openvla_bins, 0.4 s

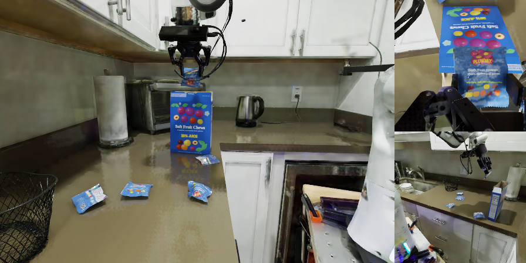R -20 -204 750, 6 74 67, -98 -9 18, 63. Camera 289, 1 -97 -23

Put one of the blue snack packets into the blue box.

128 126 129 130 129 128 67
